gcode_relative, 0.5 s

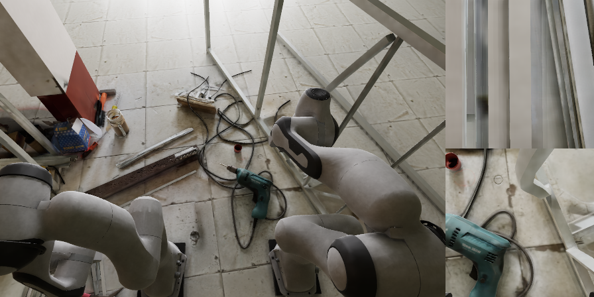R 323 -253 313, -3 2 -100, 0 -100 -2, 78. L -10 586 23, 0 2 -100, 23 -97 -2, 11. Camera -186 38 1127, 54 -3 -84, -4 -100 1

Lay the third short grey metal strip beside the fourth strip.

T2 G91 G1 X2.7 Y-11.8 Z0.0 A0.0 B0.0 C0.0 S0.0
